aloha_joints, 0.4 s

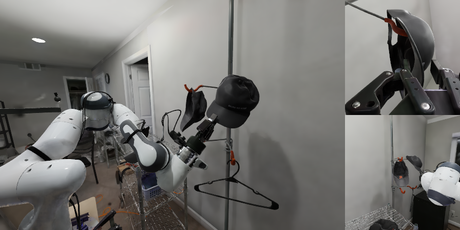R joints 62 55 -79 -142 -141 87 -12, 584 -215 341, 66 -19 73, -74 -37 57, 37. Camera 135 -519 444, 59 79 -15, 80 -60 -4
[1.089, 0.965, -1.385, -2.473, -2.452, 1.513, -0.204, 0.42]

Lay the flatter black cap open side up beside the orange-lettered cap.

[1.096, 0.966, -1.373, -2.494, -2.438, 1.495, -0.199, 0.51]
